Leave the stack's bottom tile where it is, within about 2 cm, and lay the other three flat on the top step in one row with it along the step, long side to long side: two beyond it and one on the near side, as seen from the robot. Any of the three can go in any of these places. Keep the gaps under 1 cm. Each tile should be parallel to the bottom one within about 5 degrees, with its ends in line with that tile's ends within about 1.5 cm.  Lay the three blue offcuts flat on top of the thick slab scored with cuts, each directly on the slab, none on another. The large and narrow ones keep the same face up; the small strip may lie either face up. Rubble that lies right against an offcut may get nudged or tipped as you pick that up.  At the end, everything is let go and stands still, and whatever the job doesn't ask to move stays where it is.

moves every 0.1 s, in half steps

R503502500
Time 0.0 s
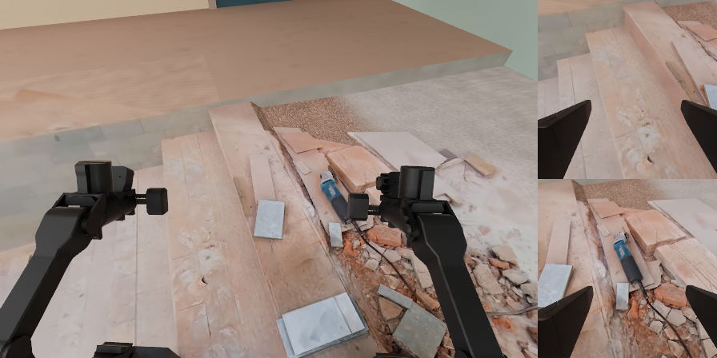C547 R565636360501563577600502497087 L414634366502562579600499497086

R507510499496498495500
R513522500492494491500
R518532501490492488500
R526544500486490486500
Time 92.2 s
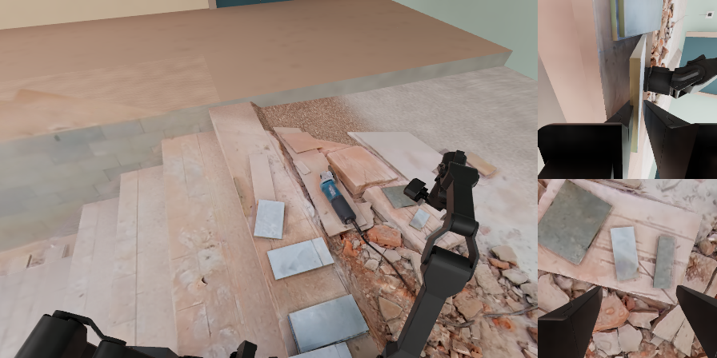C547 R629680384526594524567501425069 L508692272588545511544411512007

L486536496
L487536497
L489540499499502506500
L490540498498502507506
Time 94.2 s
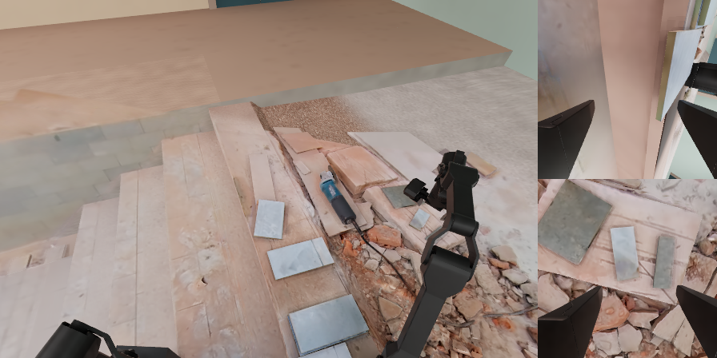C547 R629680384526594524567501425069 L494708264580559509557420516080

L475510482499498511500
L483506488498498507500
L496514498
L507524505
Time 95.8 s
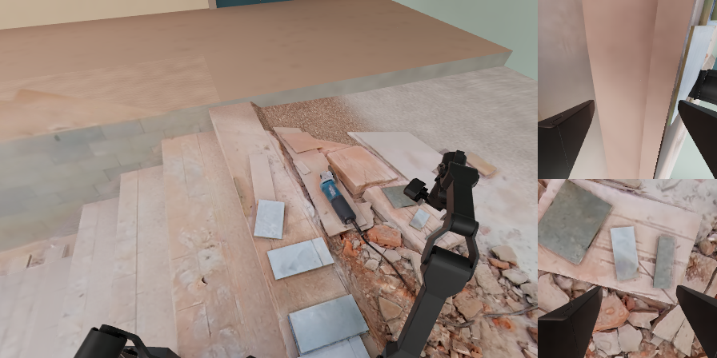C547 R629680384526594524567501425069 L508711267578561510559421518080

L522508508
L525506508
L522506508
L517508505
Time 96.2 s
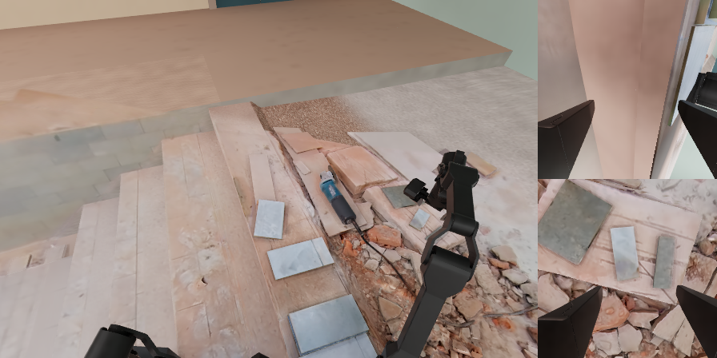C547 R629680384526594524567501425069 L513711268578561510559421518080

L514506504
L501494502
L489482499
L473464496501500502506
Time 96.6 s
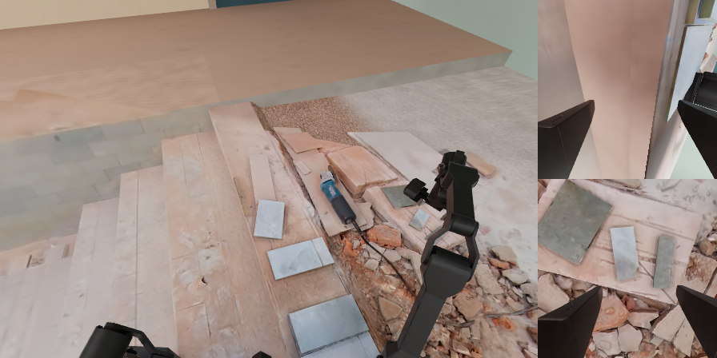C547 R629680384526594524567501425069 L513708268578562509560422518081

L465452492501500502506
L477470493
L490494498
L497504500
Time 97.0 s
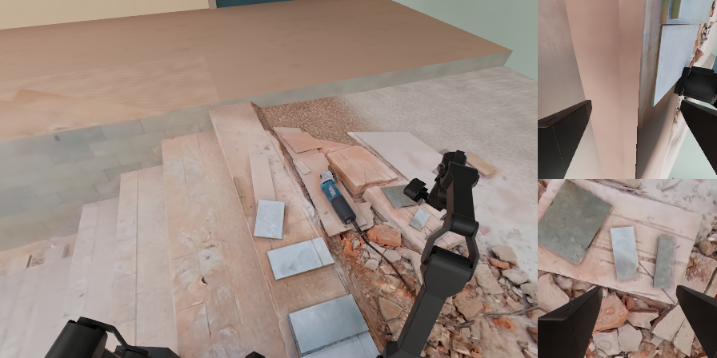C547 R629680384526594524567501425069 L510703267578562510560422517086

L497504503
L496506501
hold
L497504500
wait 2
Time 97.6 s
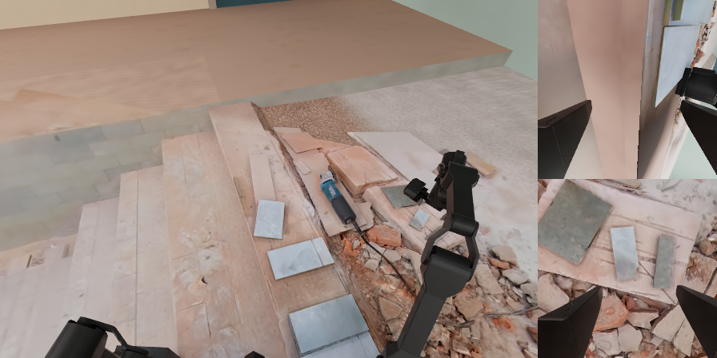C547 R629680384526594524567501425069 L510703268577562510561422517086

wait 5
L504502517501498502500
L509504565505494509500
L511506619508490517500
L503506647509488521500
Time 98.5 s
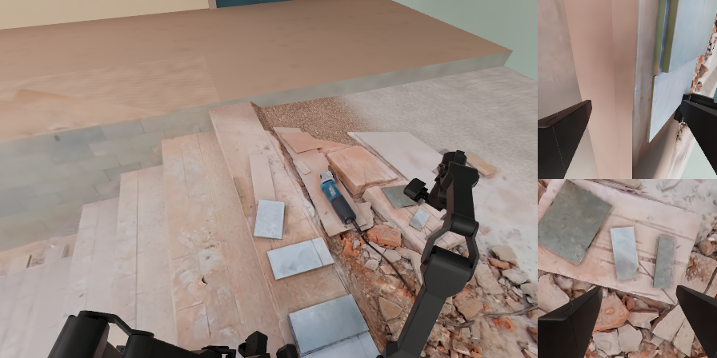C547 R629680384526594524567501425069 L511704283572568516565427518086

L492504637505490519500
L490502596503492513500
L494500543499496506500
L499500506
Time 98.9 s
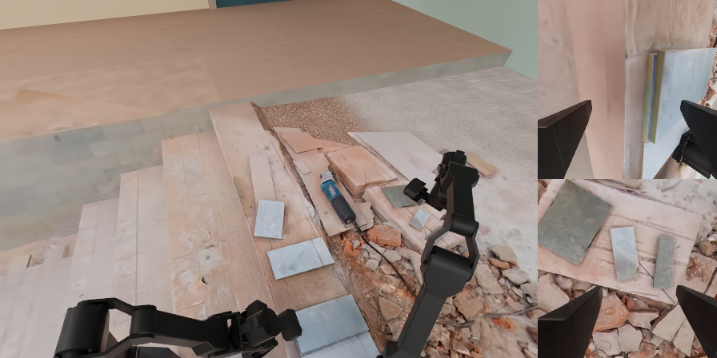C547 R629680384526594524567501425069 L509705299566573519570432521086

hold
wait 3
L503502500
L504506499
L504508499
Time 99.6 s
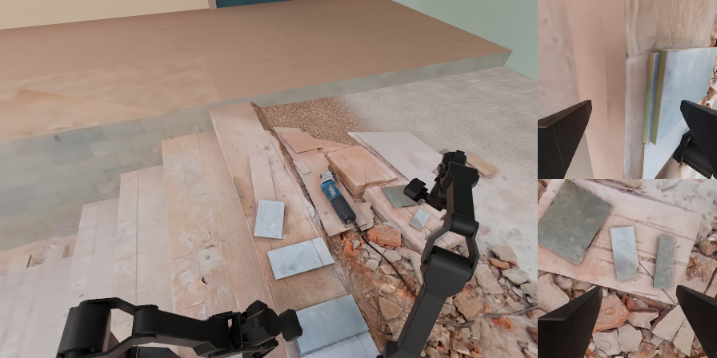C547 R629680384526594524567501425069 L510705299566573519570432521086

L504510502
L504510502
L504508502
L504506502
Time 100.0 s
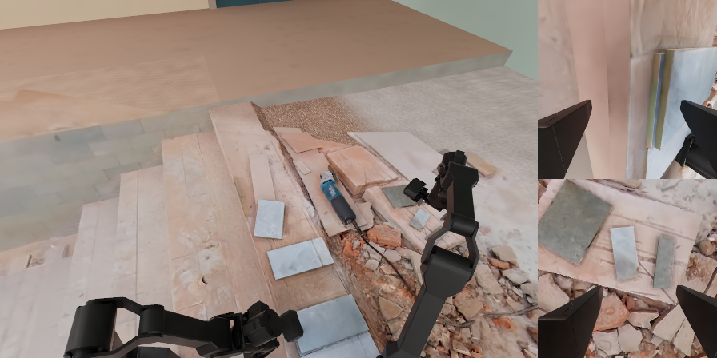C547 R629680384526594524567501425069 L511707299566573519570432521086

L503508503
L503506503
L500506500
L500506500
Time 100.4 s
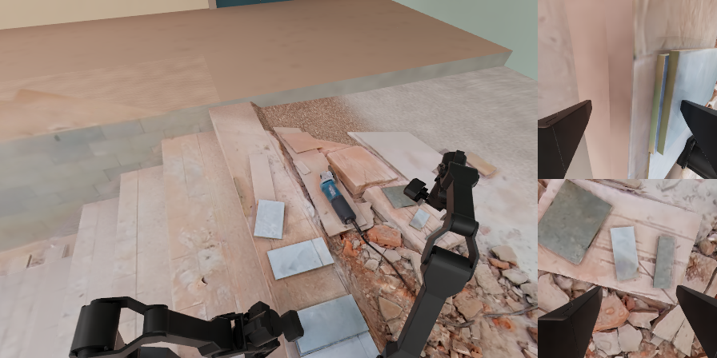C547 R629680384526594524567501425069 L511708299566573519570432521086

L502508499
L500510500
L497512500
L500500500
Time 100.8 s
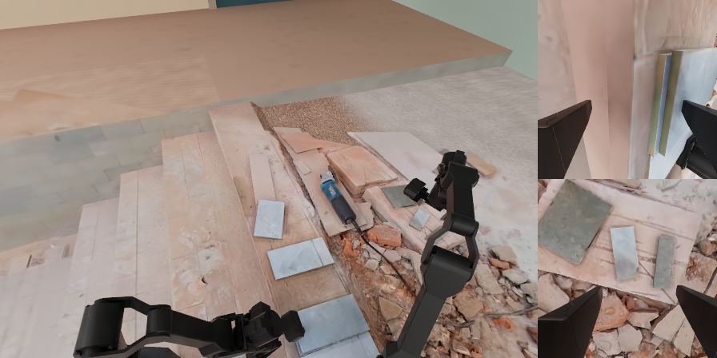C547 R629680384526594524567501425069 L512709299567572519569431521086

L500500500
hold
hold
L497508500
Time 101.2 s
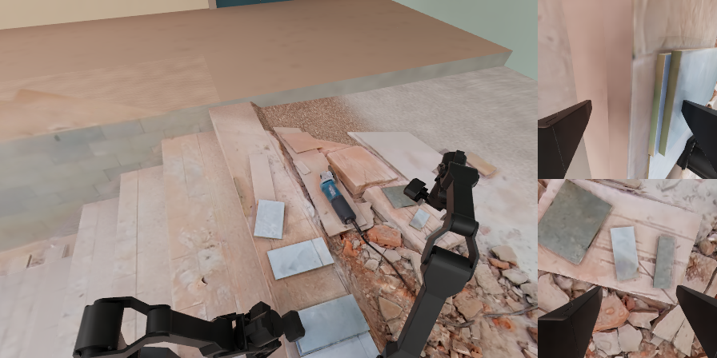C547 R629680384526594524567501425069 L512709299566572519569431521086

L497512500
L486510496
L474510493
L467508491
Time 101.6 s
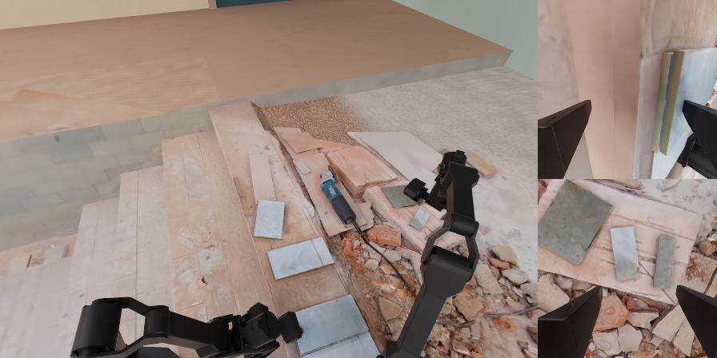C547 R629680384526594524567501425069 L511709299567571519569430520086

L465506492
L464508490
L470506491
L470508491
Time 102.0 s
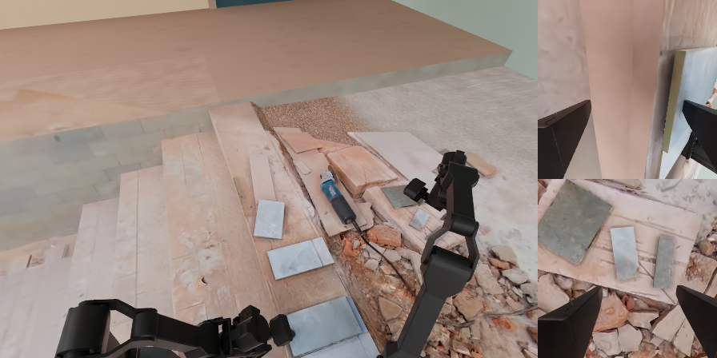C547 R629680384526594524567501425069 L504709297567571519568430520087

L468508492
L467508491
L467506491
L465508492
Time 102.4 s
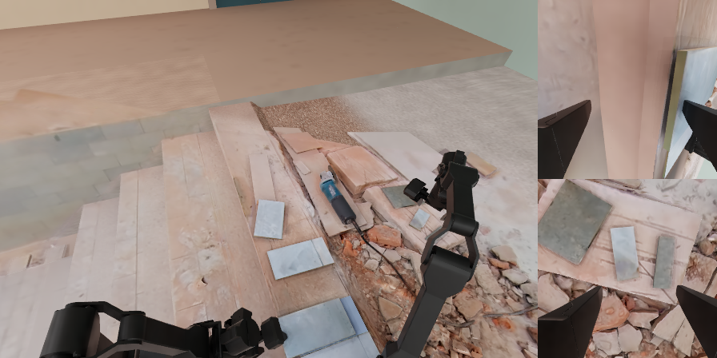C547 R629680384526594524567501425069 L500709295567571519568430520087

L468508492
L481496495
L490488498
L508480501503500487495
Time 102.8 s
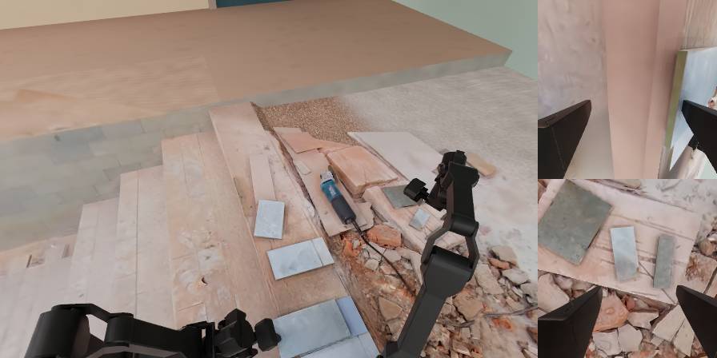C547 R629680384526594524567501425069 L496708294567572519569431520084

L519478505507500474495
L525476508509500470491
L525478508509500470491
L522480508509500470493
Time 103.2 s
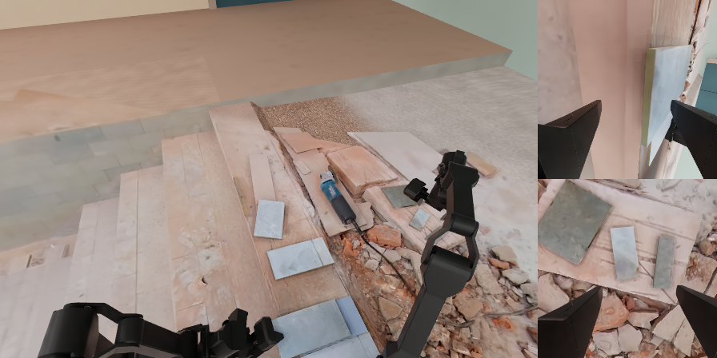C547 R629680384526594524567501425069 L500704296578558522556419517067

L522478508509500470500
L514486504506500482500
L504496502
hold
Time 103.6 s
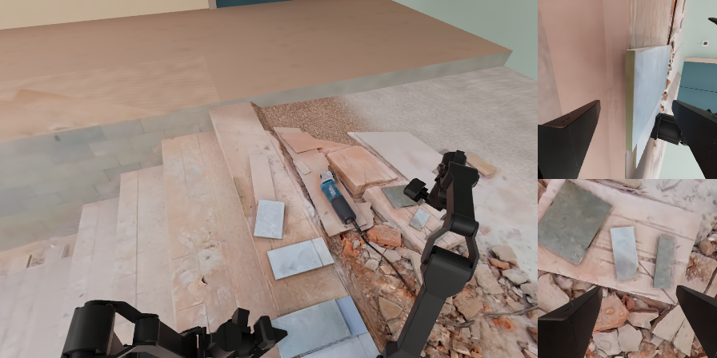C547 R629680384526594524567501425069 L503701297586546524544411514069

hold
hold
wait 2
L509500505500500503461
L519504508501500504461
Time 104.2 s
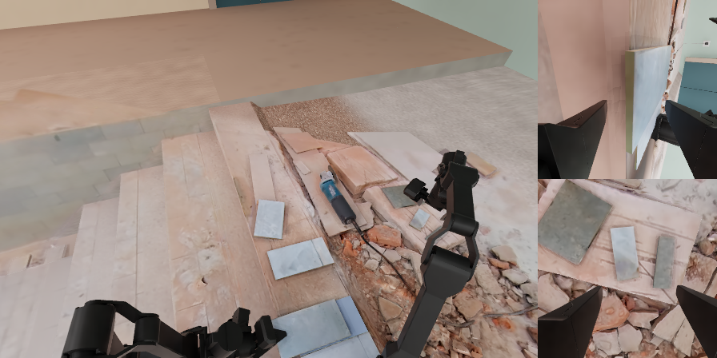C547 R629680384526594524567501425069 L504701297585547524545412514045

L513502507500500503460
L504502502501500502466
L500500500500500500485
L500498500500500500487
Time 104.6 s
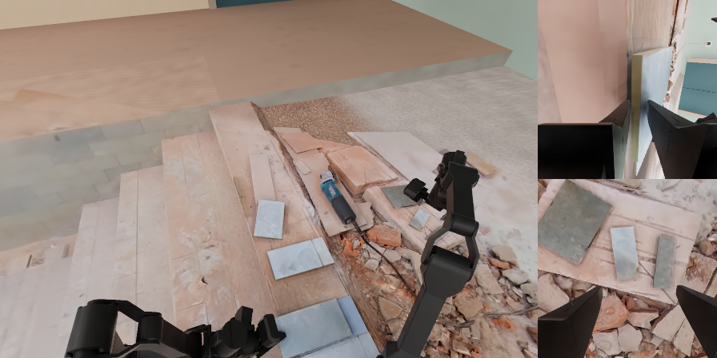C547 R629680384526594524567501425069 L506701298585547524545412513013

L500500500500500500488
L500500500500500500488
L503468500
L508434501
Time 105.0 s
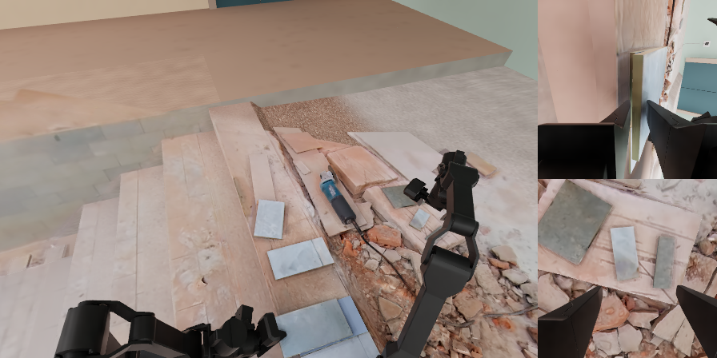C547 R629680384526594524567501425069 L506699298585547524545412513012

L517426505
L518436503500500500490
L521438506499500498492
L519440505500500500493
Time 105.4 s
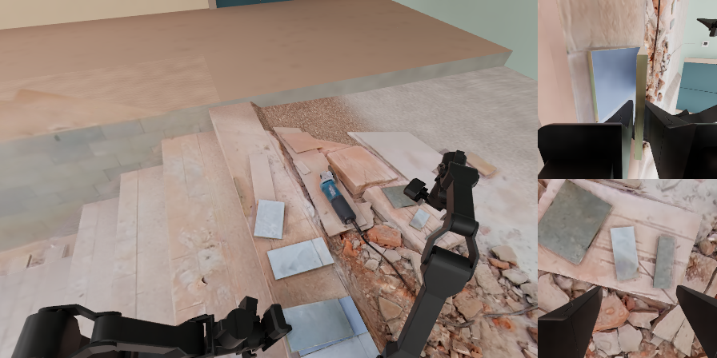C547 R629680384526594524567501425069 L510685299584548524546412514007

L509428505500498500493
L504414502500500497494
L500442500
L503474500
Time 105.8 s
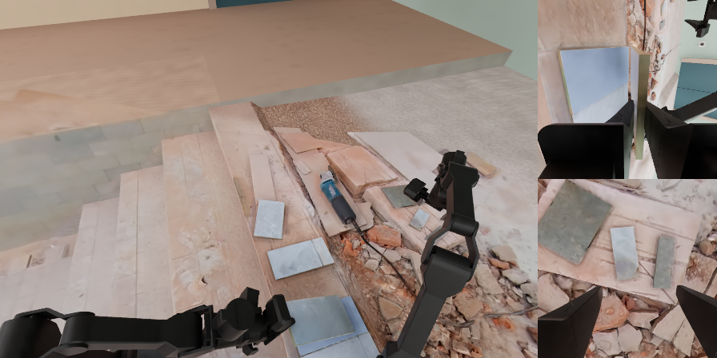C547 R629680384526594524567501425069 L511674299584548524546412514006

L501494502
L501494502
L501494502
L500496500
L501494502
L502496499
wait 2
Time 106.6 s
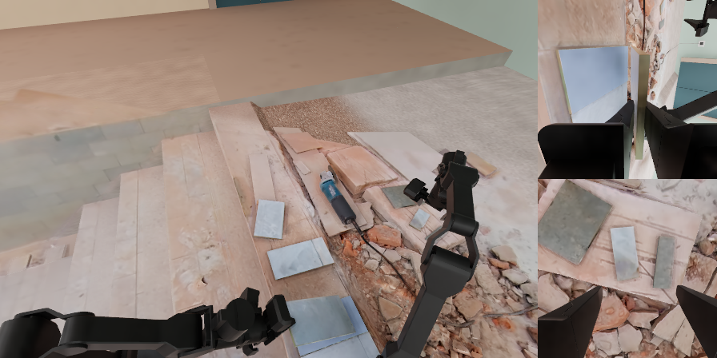C547 R629680384526594524567501425069 L511674299584548524546412514006

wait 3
L505502516
L517506553501500502495
L525514601
L522518629
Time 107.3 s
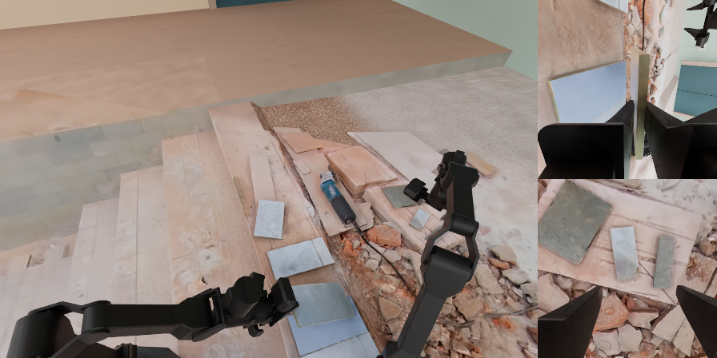C547 R629680384526594524567501425069 L514676313584549525546413514006

L510520628
L500516590
L499510537
L502502506
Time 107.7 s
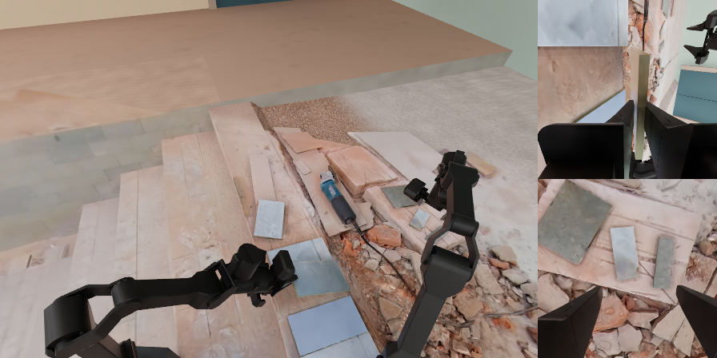C547 R629680384526594524567501425069 L514678328584548524546413515006

hold
hold
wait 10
L502512499502500499506
L500524497
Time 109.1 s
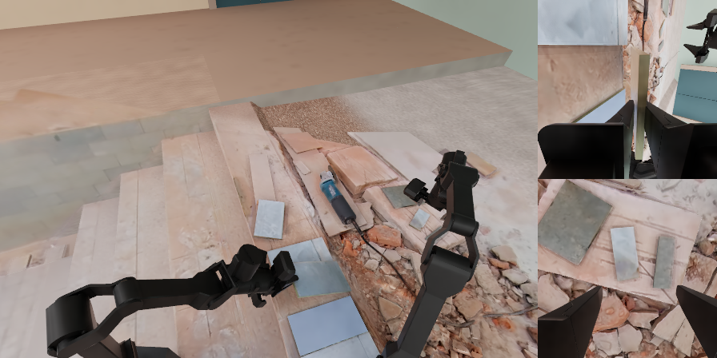C547 R629680384526594524567501425069 L515680327584548524546412514006

L500534497
L502526499500502500500
L496522498
L490524498500500503500
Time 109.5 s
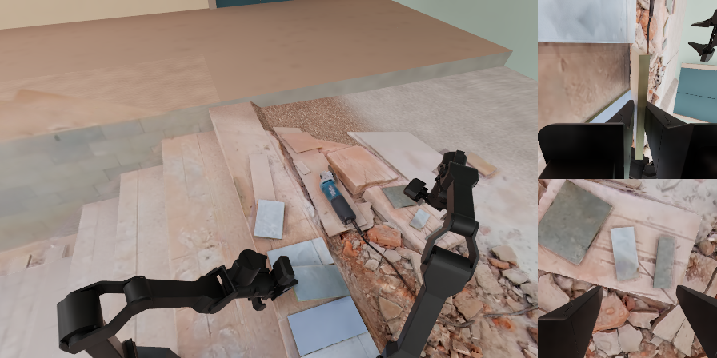C547 R629680384526594524567501425069 L515684327585547523545412514006

L487530497
L486532496
L486536496
L486538496498502504500
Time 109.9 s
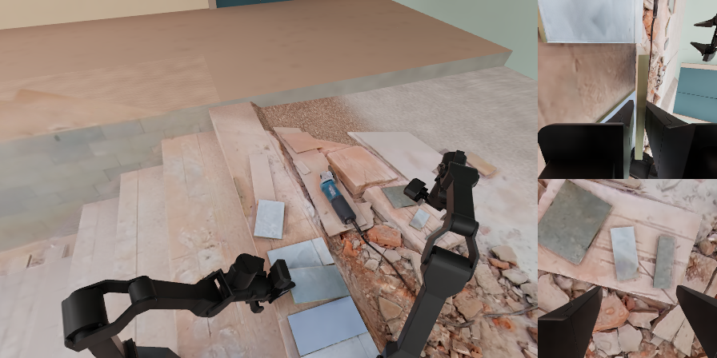C547 R629680384526594524567501425069 L513688326585547524545411513006

L485540494498500507500
L485538494498500507500
L486538496496500508500
L487540497495500509500
